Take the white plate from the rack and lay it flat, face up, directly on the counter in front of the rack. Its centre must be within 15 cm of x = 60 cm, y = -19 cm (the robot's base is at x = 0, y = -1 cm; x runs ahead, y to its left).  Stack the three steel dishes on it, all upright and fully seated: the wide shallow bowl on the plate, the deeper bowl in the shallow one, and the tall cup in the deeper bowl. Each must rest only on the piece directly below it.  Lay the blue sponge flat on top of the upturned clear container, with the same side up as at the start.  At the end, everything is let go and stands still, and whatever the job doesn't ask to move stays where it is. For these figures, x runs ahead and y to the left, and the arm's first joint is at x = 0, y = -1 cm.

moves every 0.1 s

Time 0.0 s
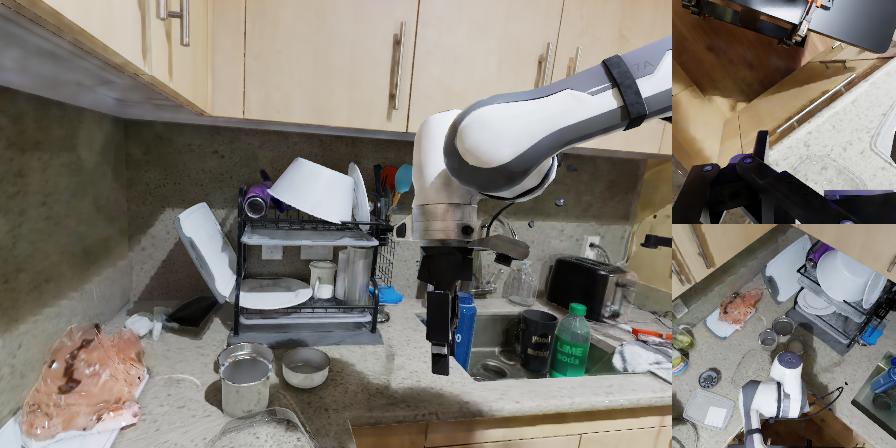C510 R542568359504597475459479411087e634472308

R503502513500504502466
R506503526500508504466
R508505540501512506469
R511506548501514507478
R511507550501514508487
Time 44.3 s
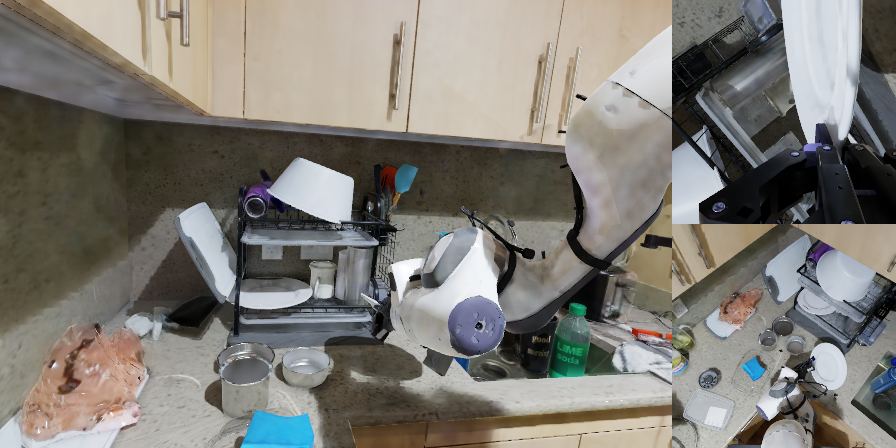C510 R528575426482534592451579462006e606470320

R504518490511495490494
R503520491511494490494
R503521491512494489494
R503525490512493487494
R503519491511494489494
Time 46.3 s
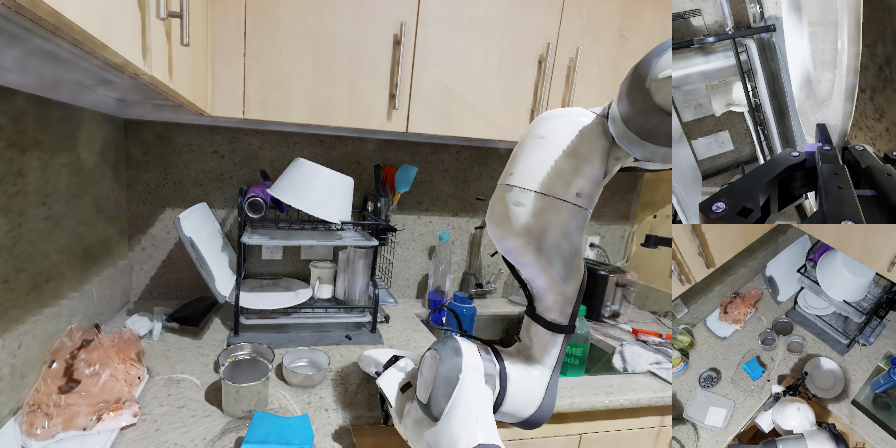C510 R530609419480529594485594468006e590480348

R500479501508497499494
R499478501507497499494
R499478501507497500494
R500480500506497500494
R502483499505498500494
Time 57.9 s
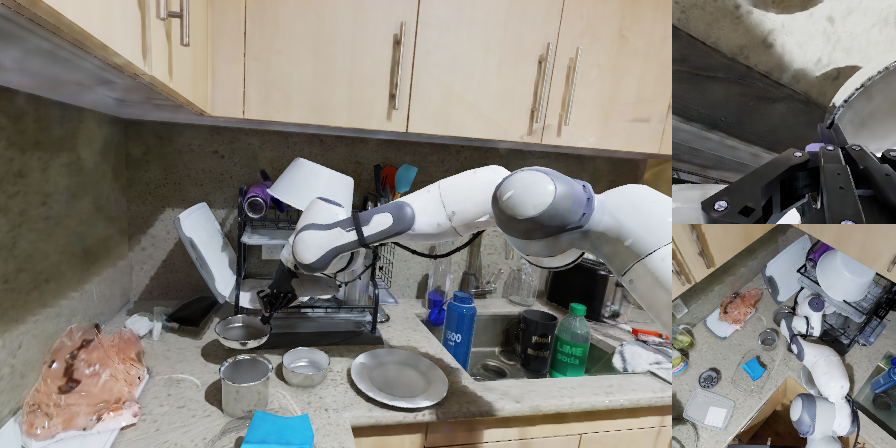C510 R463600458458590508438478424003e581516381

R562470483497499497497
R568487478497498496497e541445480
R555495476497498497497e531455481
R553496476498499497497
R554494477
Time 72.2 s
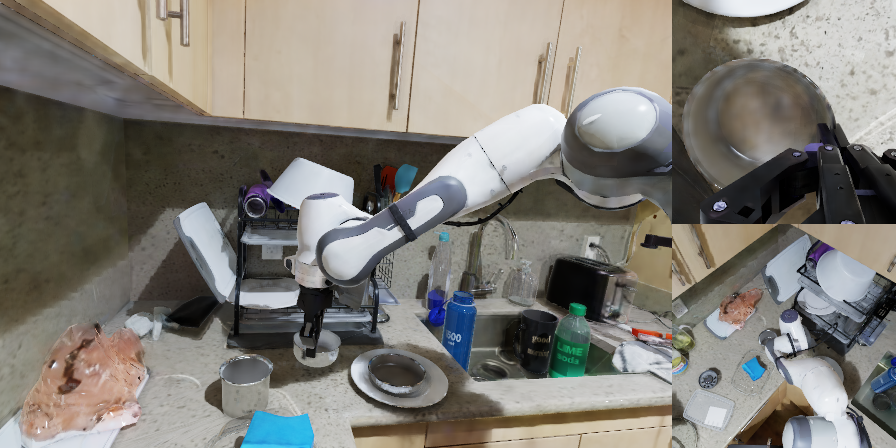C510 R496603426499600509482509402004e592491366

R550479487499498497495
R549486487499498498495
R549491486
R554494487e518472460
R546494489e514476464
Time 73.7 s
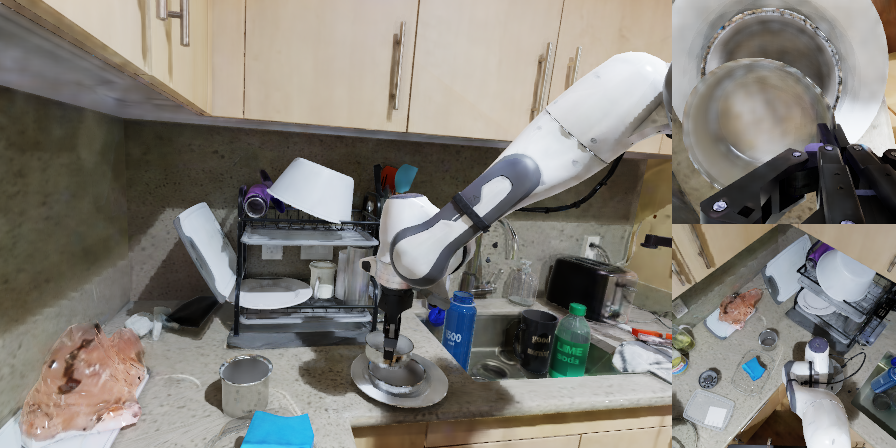C510 R536602424501600508483508402004e605475345

R520497493
R517498493
R518498493
R518499494
R519499494
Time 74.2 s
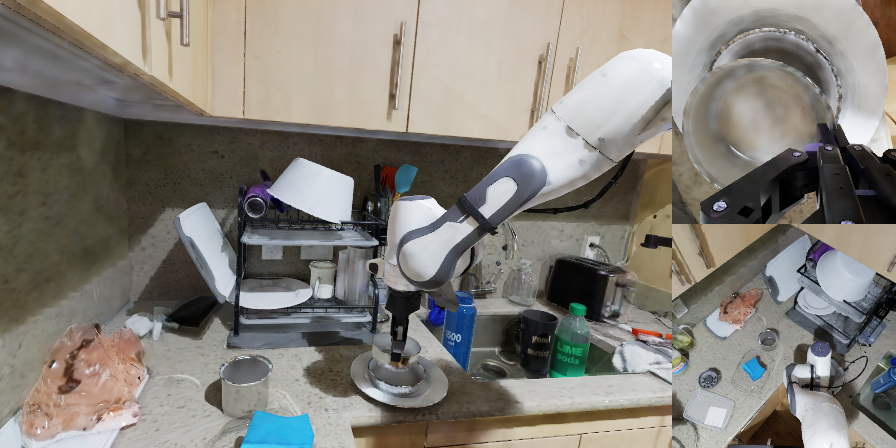C510 R540602424501600508483508402004e605475343

R518499495
R515498494
R512497494
R509497494
R508496495
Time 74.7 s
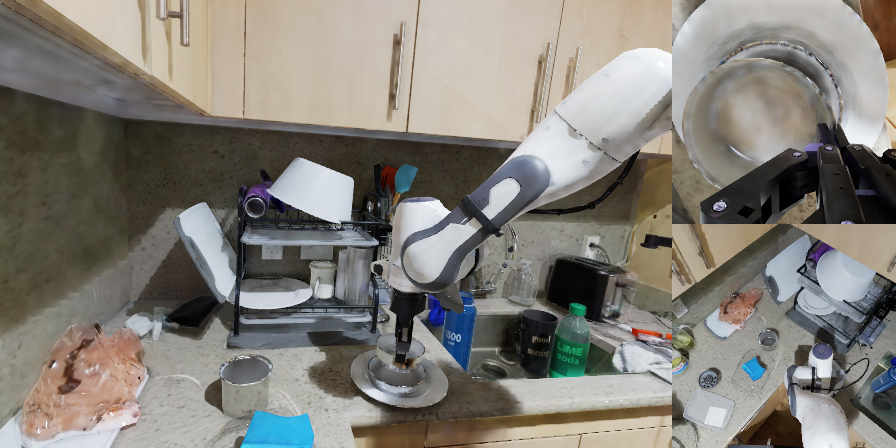C510 R542603424501600508483508402004e605474342

R508496495
R507497496
R505497496
R502499497
hold
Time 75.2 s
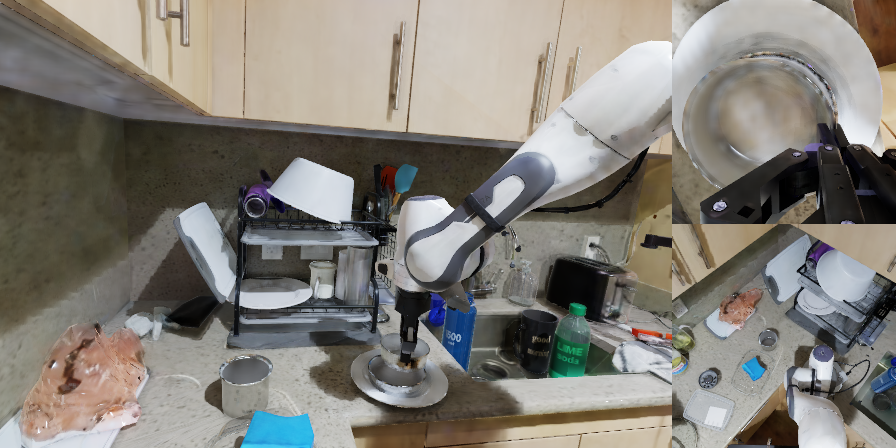C510 R544602422501600509484509402004e605473339

hold
hold
hold
hold
hold
R498501501
R498501501
R498501501
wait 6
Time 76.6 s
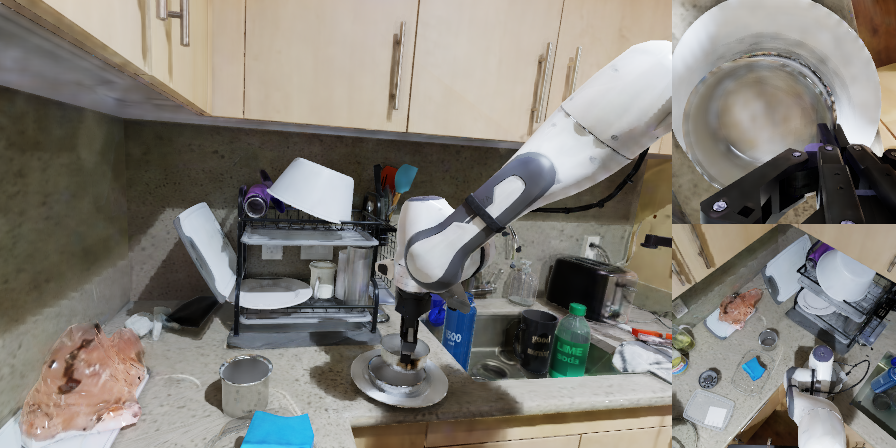C510 R544602422501600509484509402004e605473338

hold
hold
hold
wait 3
R497507501
R493515503
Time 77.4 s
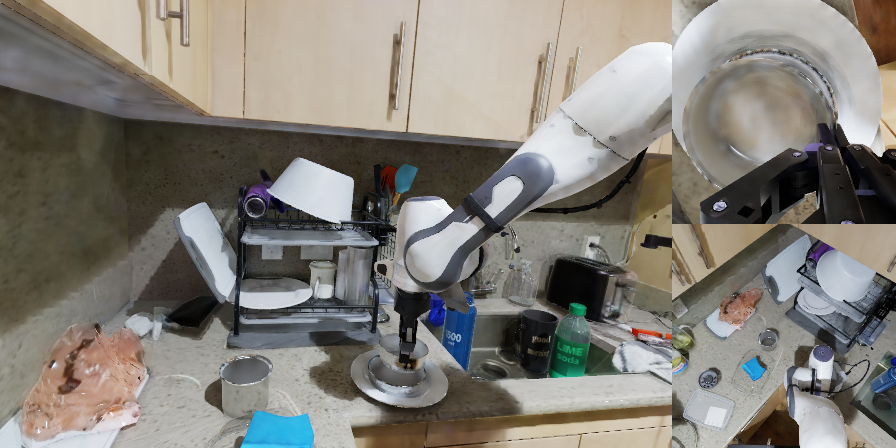C510 R543602422501600508484508402004e605474340

R493523503
R493529503
R495531502
R497530502
R498520503
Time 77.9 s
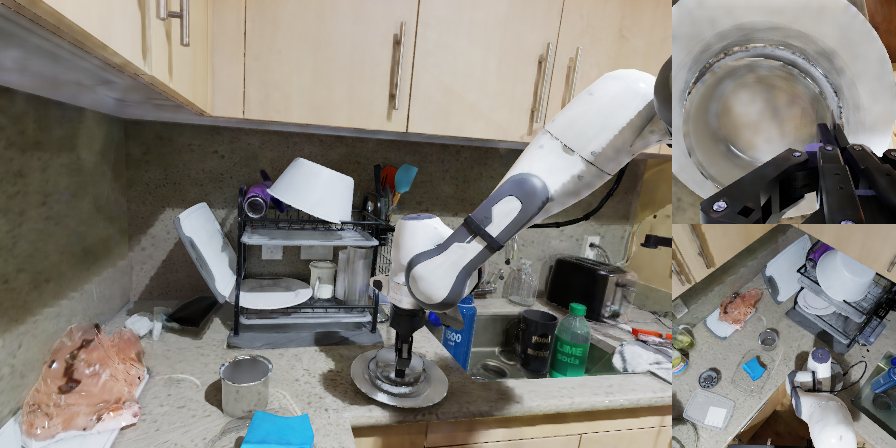C510 R542612422501600507485507401004e606476348

R498512503
R498504503501501499516
R500503501501501499516
R500503500501501499515
R501503500501501499506
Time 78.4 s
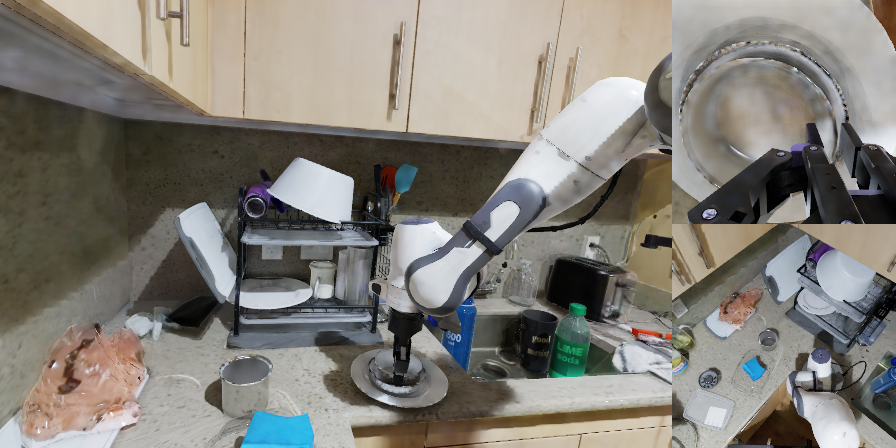C510 R541613423501600508484508402021e606477350

R501490499
R500477498
R489465494
R479455488500501499500
R465450480500502498500
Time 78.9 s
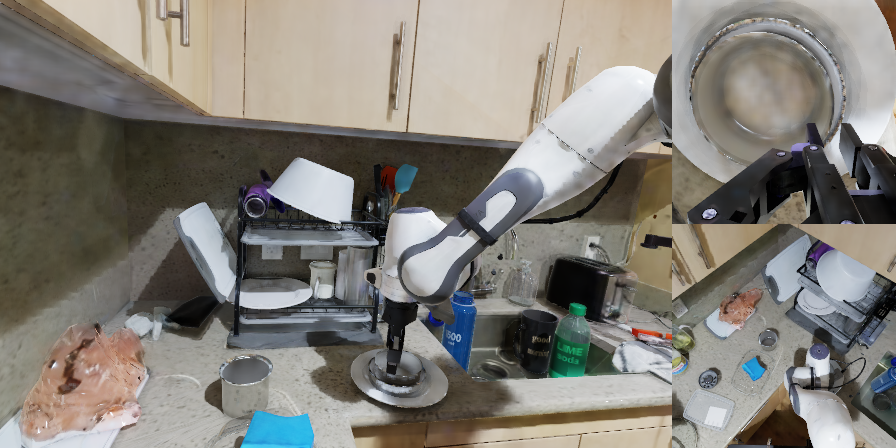C510 R536606423499600509482509402020e605476347

R455449476499503498500
R453458475498505498512
R456468477498506498512
R460476480497507499509
R475486486497505499500
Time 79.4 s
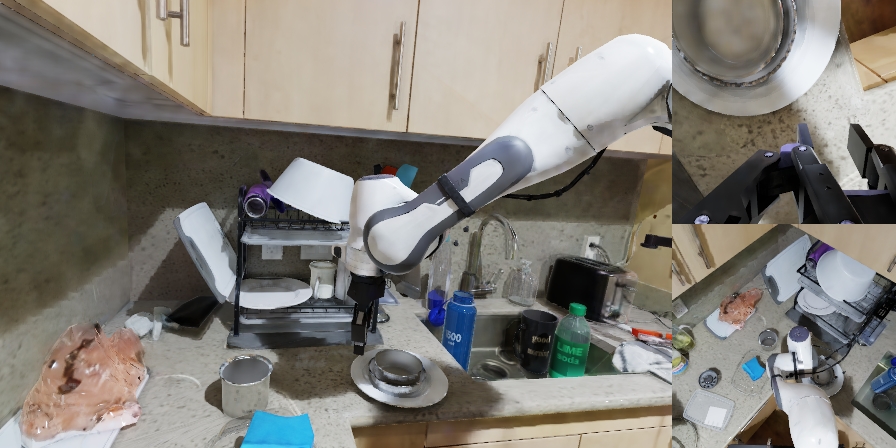C510 R518592416500599510477510403033e601475343

R473493488496505499500
R468497488496506499500
R460499487496507499500
R468500489496505498500
R466500489496506498500
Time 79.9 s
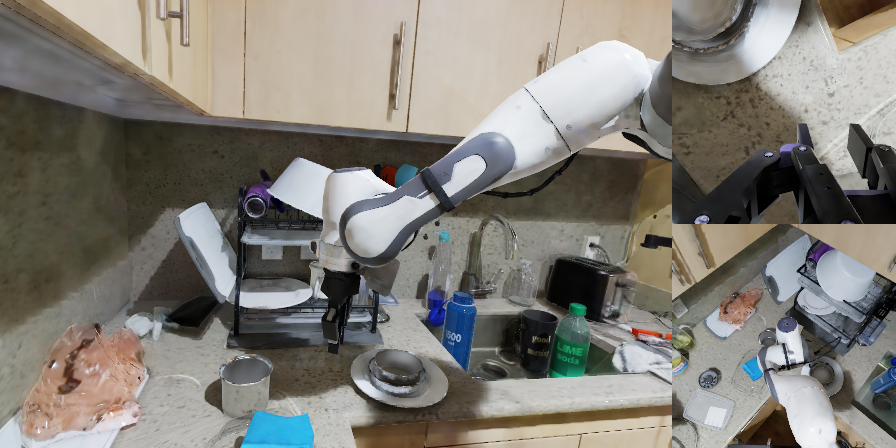C510 R505591412500600508470508405033e598478347

R464500490497507498500e482514520
R458500489497507499500e478516520
R468500491497505499500
R467501490497505498500
R466501491497506498500
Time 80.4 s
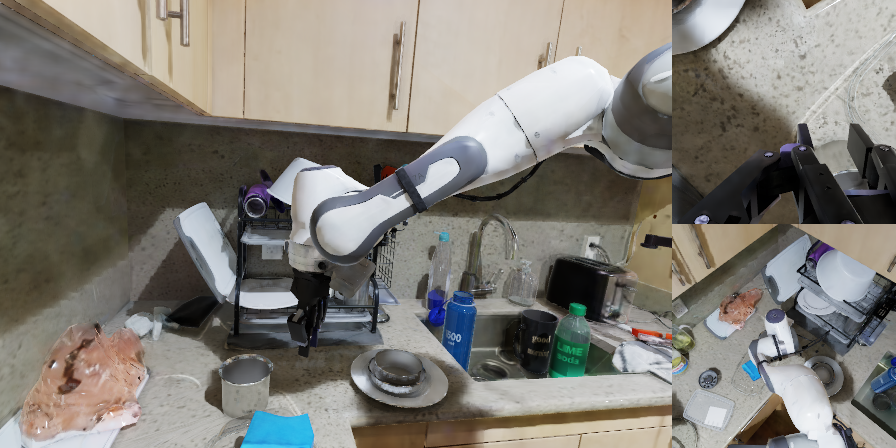C510 R491591408500600506463506407033e591483353

R460502490498506498500
R469502492498505498500
R467503491498504498500
R465503492497505498500
R459503491497505498500
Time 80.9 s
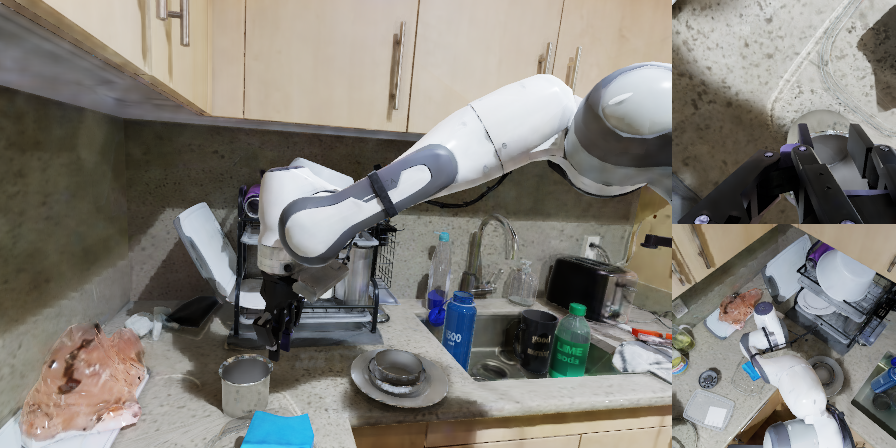C510 R479592404500600506458505410033e585488357

R468502493498504498500
R469503493498503498500
R473503494498503498500
R474502494498503498500
R477501495498502498500
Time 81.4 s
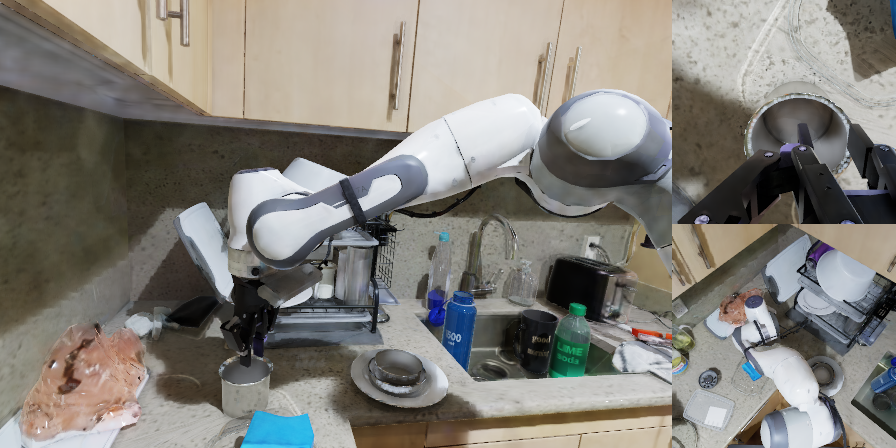C510 R466594401500600504453504412033e576495360

R481501495499502498500
R488500497
R491499498
R493498498
R493498498
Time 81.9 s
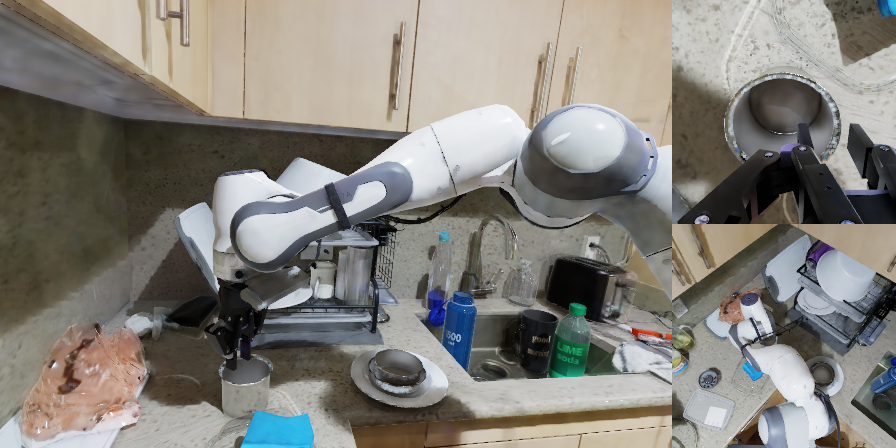C510 R461595400500600504452504412033e572499361

R492498497
R492499496499501498500
R493499496
R496498497
R499498499
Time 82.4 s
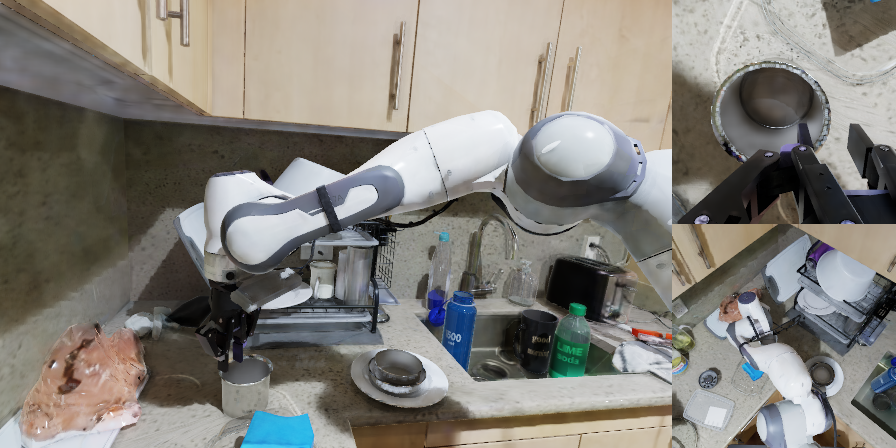C510 R457595399500600504451503413033e569502361

R501497499
R502497500
R502496499
R502496499
R502497498
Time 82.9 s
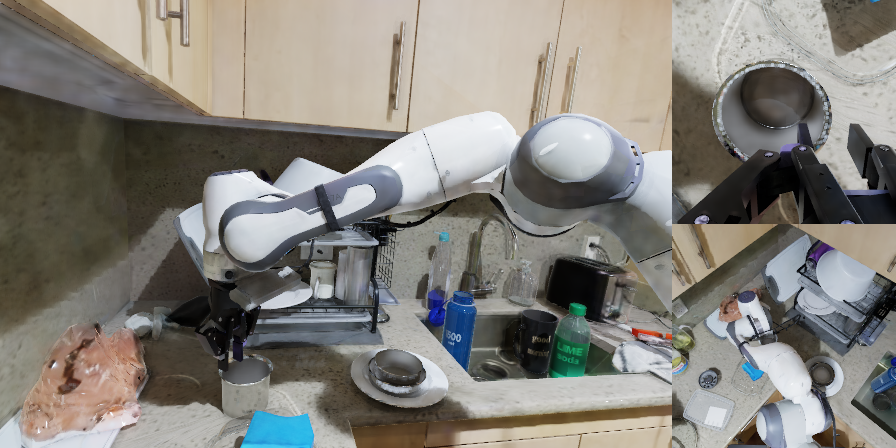C510 R458595399501600504451504413033e569502361

R501498499
hold
hold
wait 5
R500509499
R499518499
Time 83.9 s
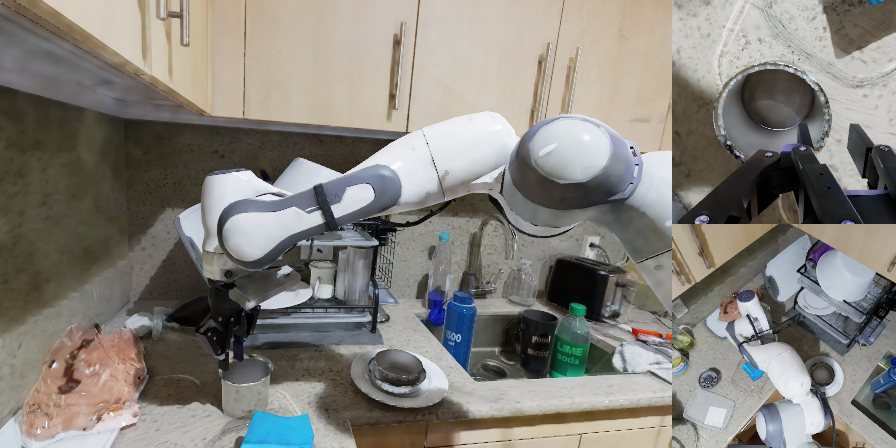C510 R458595399502600503451504413033e568503361

R499528499
R498534500
R496533501
R496530501
R497520501501500502467
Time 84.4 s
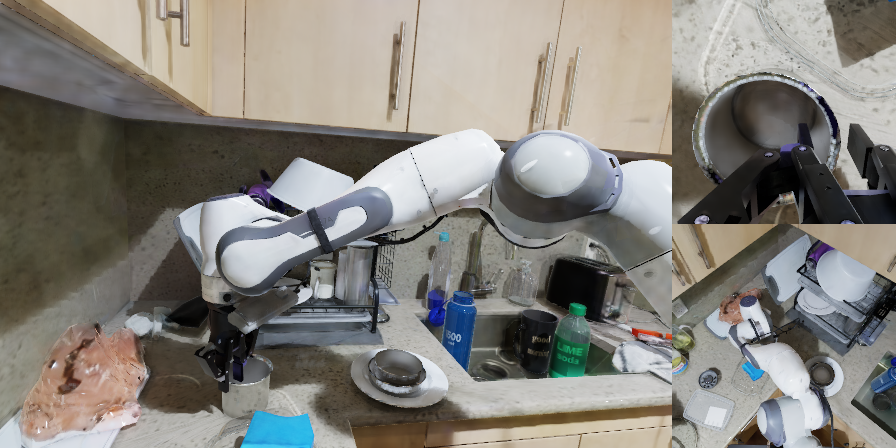C510 R458606398504600501451503413031e566507363

R497511501502500502467
R498503501502500502470
R497500501502500502480
R497499501502500502488
R498500501502500502495
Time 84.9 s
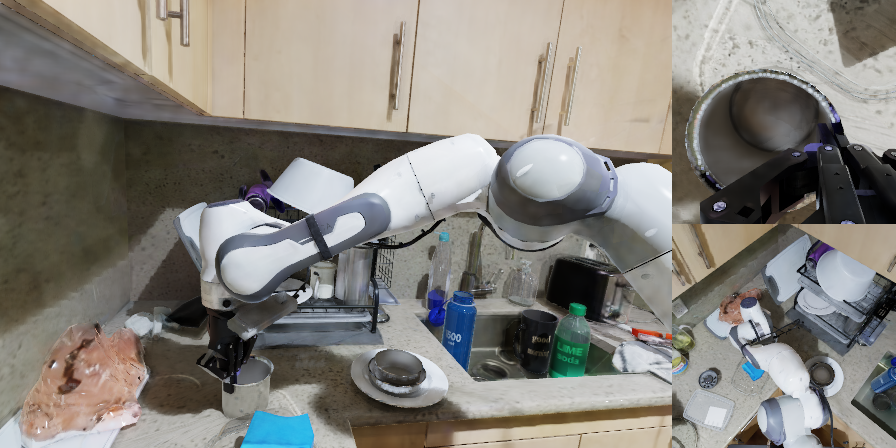C510 R457608399503600502452503412005e566508363

R499500501502500502495
R500500500501501501495
R499486502
R497473504
R496451505
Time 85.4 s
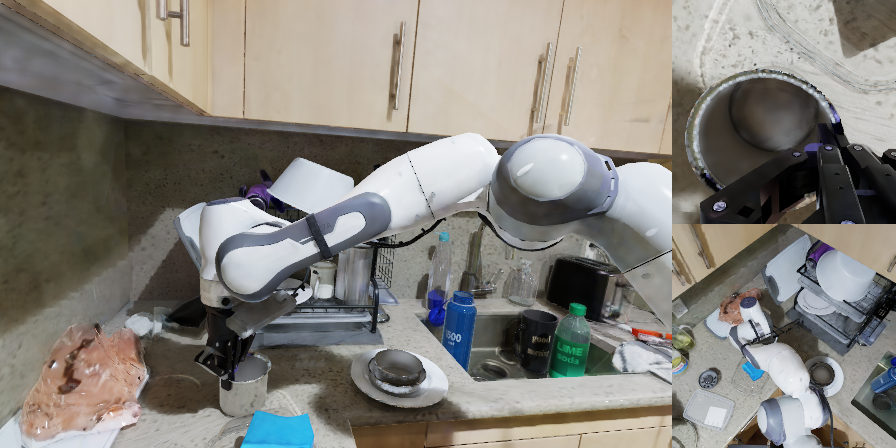C510 R456606400501600503451503413005e566507363

R496434505
R513440505
R529453505
R544469507497499498495
R554483508496498498495
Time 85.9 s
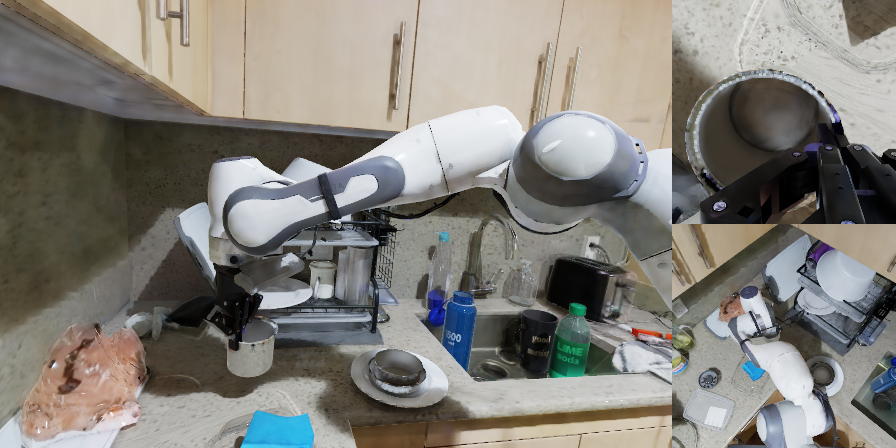C510 R460589405501600506450505414005e571500361

R559491507496498498495e538463489
R558494505497498499495e537463486
R546495501
R546494501
R547493501
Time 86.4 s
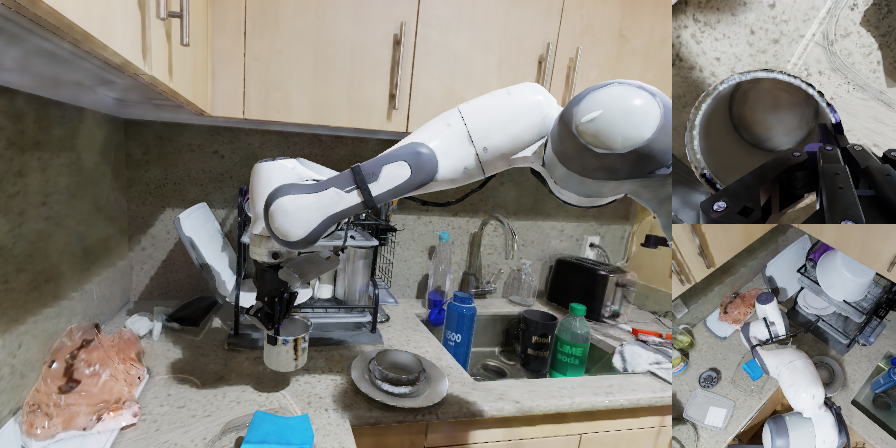C510 R477589410502600504450505414005e581491359

R551493504
R543493503
R544493503
R545493502
R548493503
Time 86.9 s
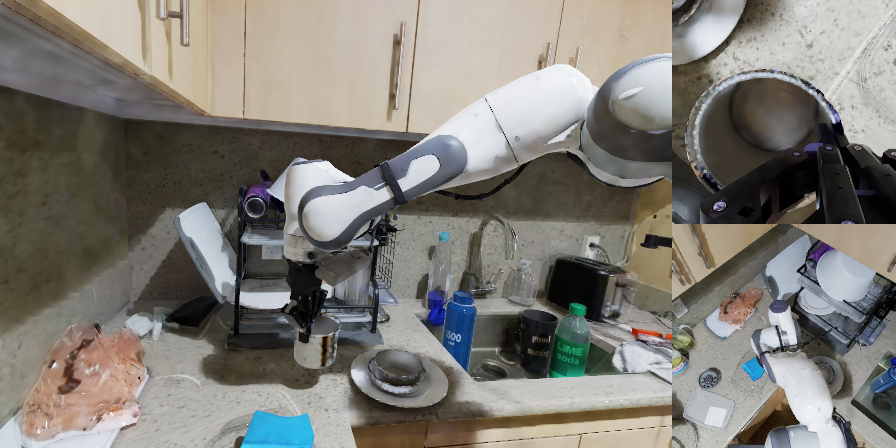C510 R492589414503600504450505414005e589485355

R540493501
R541493502
R542494502
R546494504
R539494503
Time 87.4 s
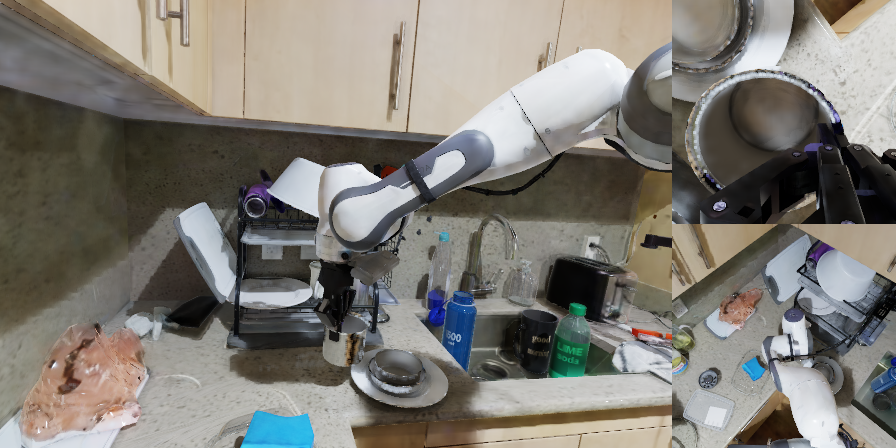C510 R507589418503600503450504414005e596480350

R540495504
R541496504
R545497505
R537496503
R535496503
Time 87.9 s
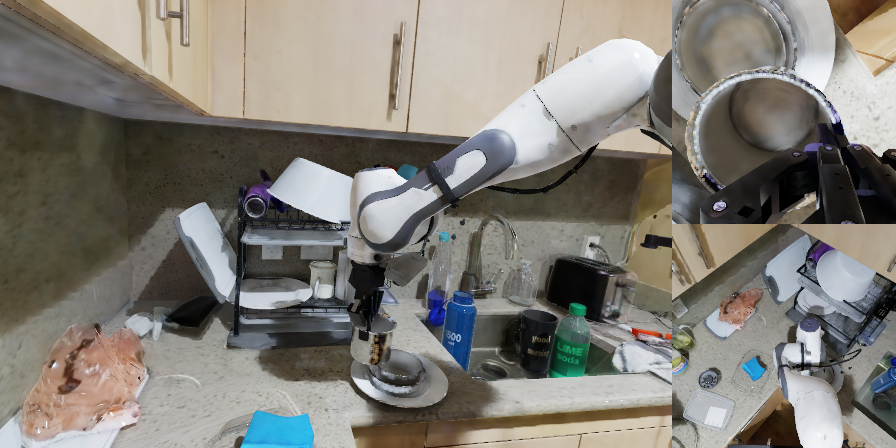C510 R523590423503600503450504414005e600476345

R531496501
R528496501
R525496501
R521496500
R513495498
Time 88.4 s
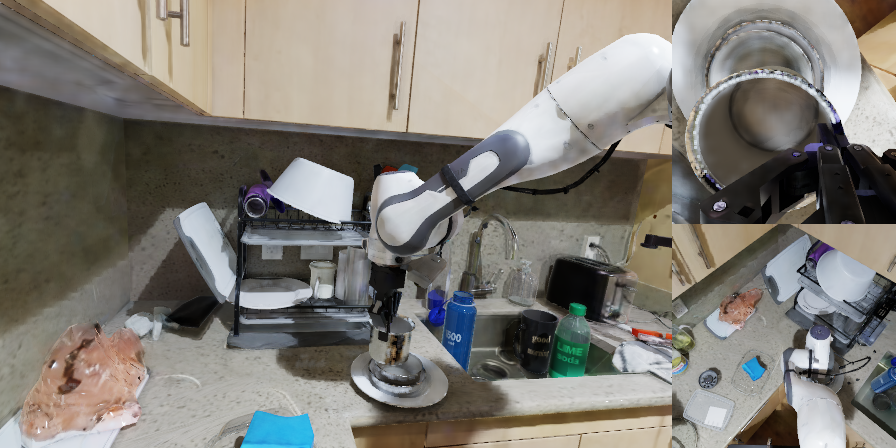C510 R533591425503600503450505414005e603475342

R510495498
R508495498
R508495498
R509495499
R509495499
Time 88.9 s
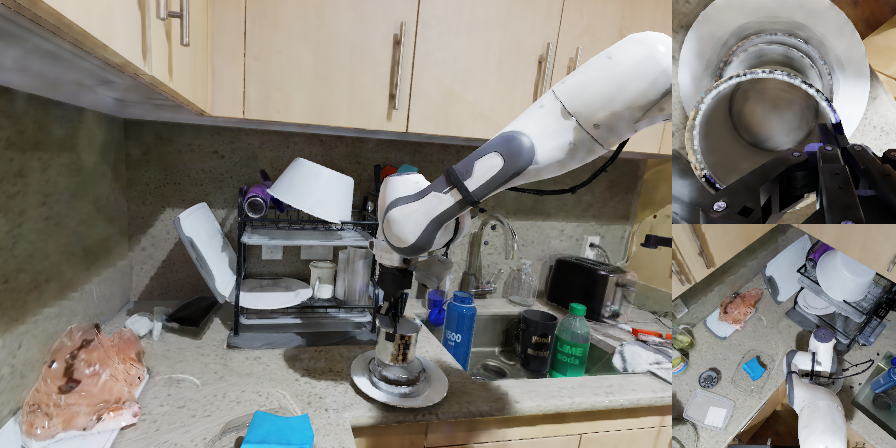C510 R536592426503600503450505414005e603474341

R509495499
R506495498
R503495497
R500494496
R499494496
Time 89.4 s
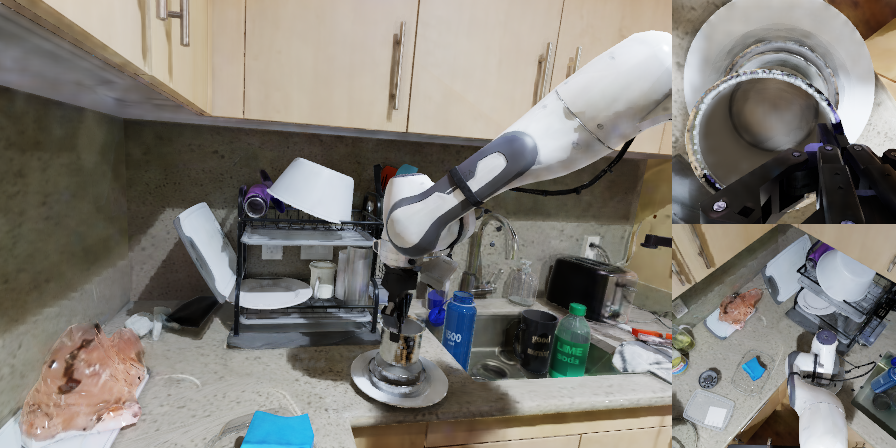C510 R539592426503600503450504413005e604474340

R499494497
R500496498
R500498498
hold
hold
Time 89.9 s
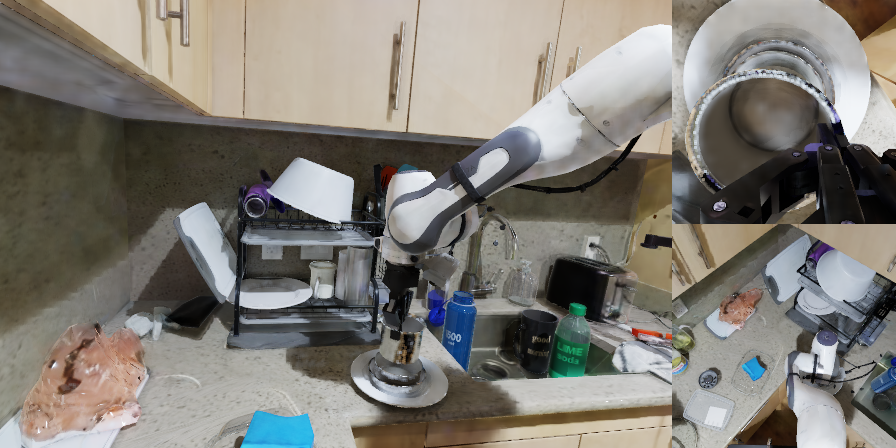C510 R539591425502600503451504413005e604473339

hold
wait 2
R499508501
R499516501
R499524502
R498530503
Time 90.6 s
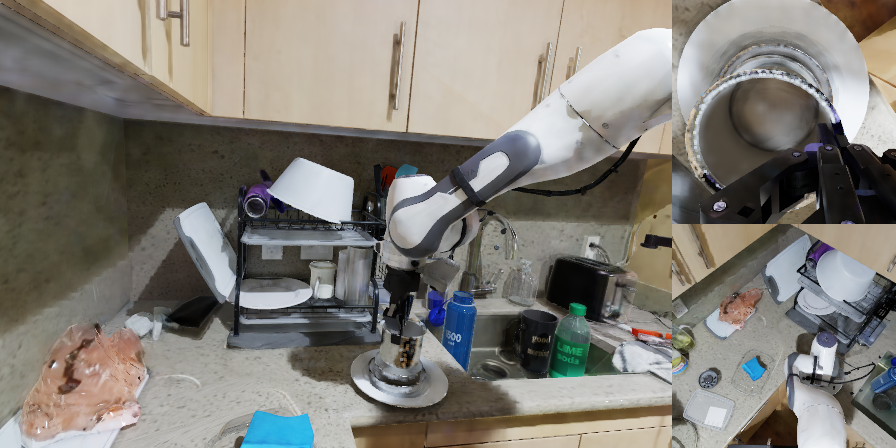C510 R539593424502600503452503413005e604473339

R498534505
R498535507
R498533507
R498532507
R498523507
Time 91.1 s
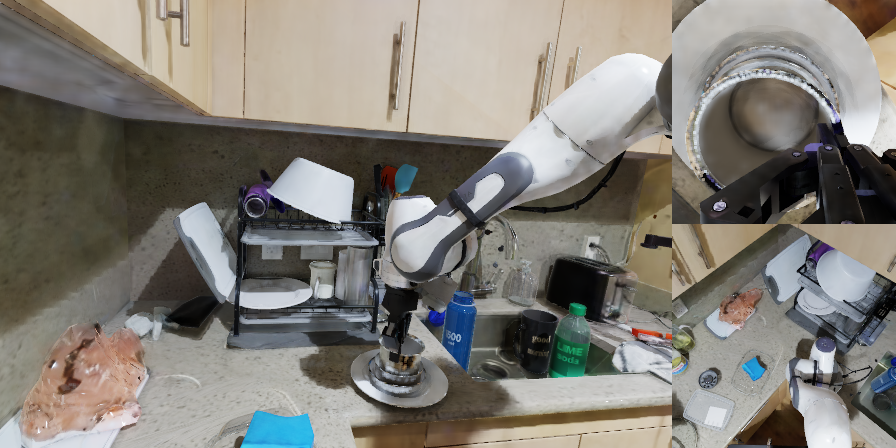C510 R539604424501600502452502412005e604476345

R497515506
R497509506
R498507505
R498507505
R498507505
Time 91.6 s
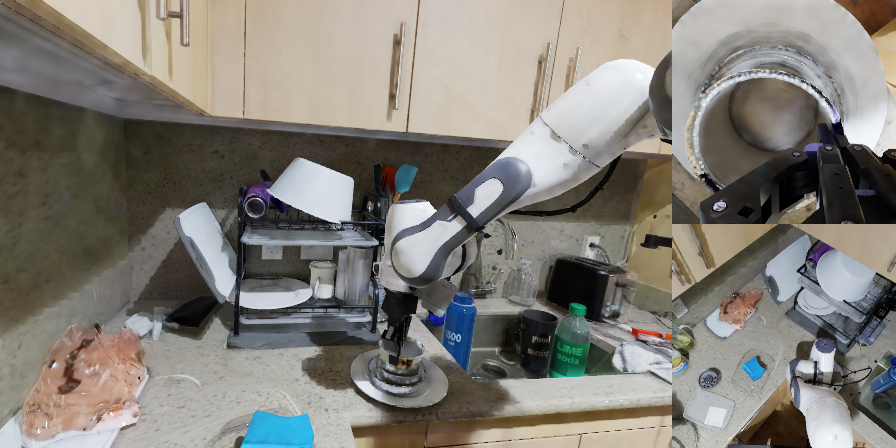C510 R539605425501600502452502412005e604476347

R497507504501501499516
R497507503500501500516
R498506502499500500515
R498503502499500500506
R498486502
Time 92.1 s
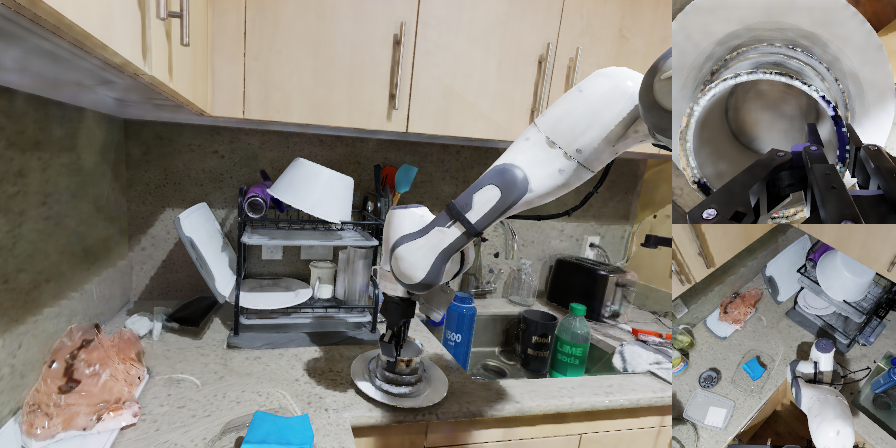C510 R538607426502600503451503413020e603477349

R498472501
R500457496500500500515
R503446489499500499515
R506436479499499499512
R508431471
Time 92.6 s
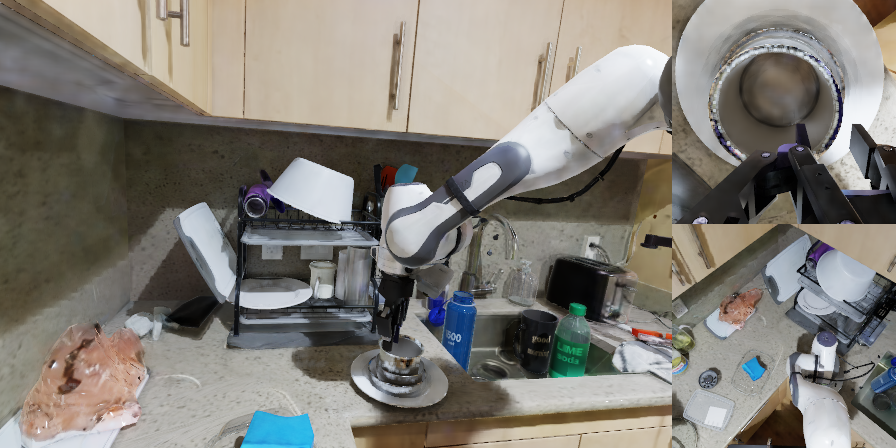C510 R537594427501600504450504414036e604475343

R509438469
R510449470
R510468475
R509483480498498499500
R508494483497498499500
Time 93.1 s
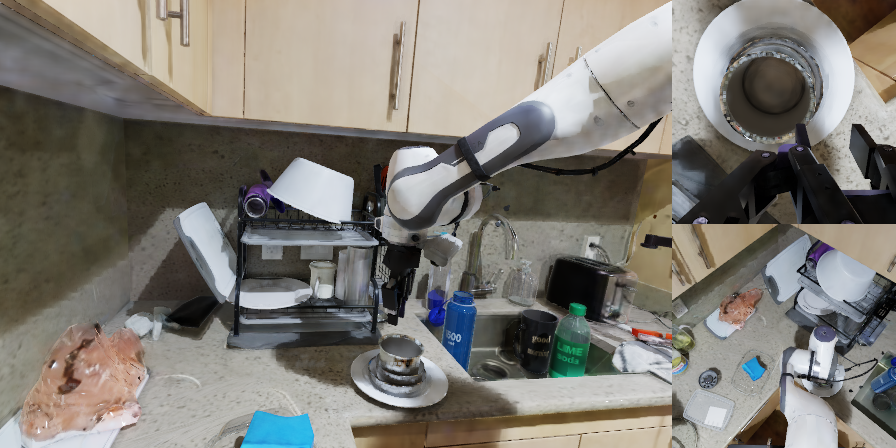C510 R537579423502600506450506414036e605471330

R508499485497498500500
R507499485497498500500
R506498486497498500500
R506496489
R506496493
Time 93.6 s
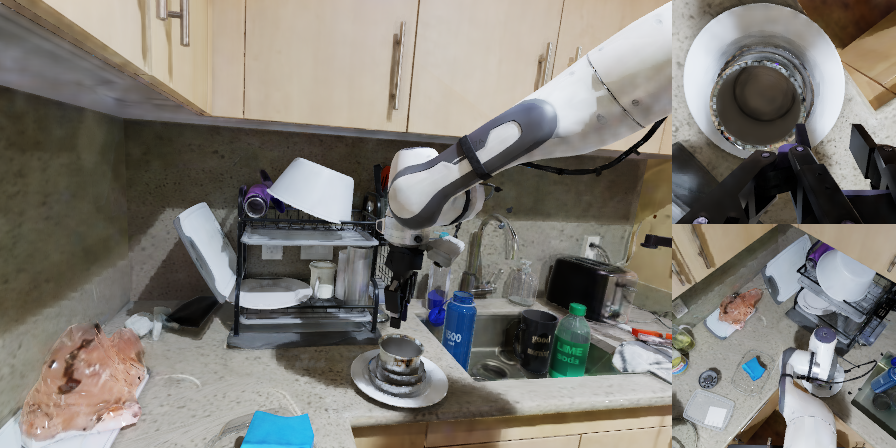C510 R538580420501600503451503413036e605471329

R504496496
R502498498
hold
hold
R499502501
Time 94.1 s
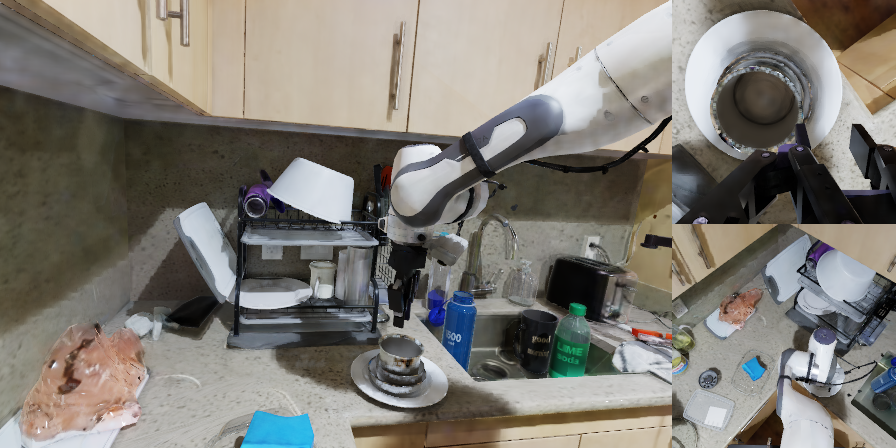C510 R539579419502600503452503412036e605471327

R499501502
R499501502
R498501501
R498501501
R498501501
R498501501
R498501501
R498501501
R498501501
R498501501
R498501501
R498500502
R498499502
R498499502
R499499501
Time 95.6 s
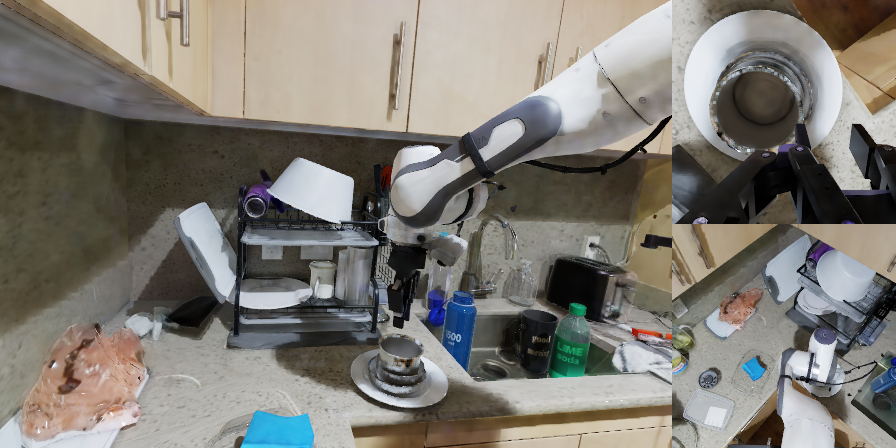C510 R539579419502600503452503413036e605471327

hold
hold
hold
hold
hold
